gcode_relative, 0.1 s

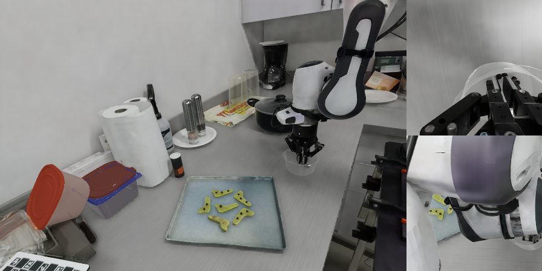R 408 -83 20, -1 -2 -100, -99 15 1, 12. Camera 251 594 488, 60 -66 -45, -77 -62 -13

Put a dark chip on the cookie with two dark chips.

G91 G1 X0.0 Y0.0 Z0.0 A0.0 B0.0 C0.0 S12.3
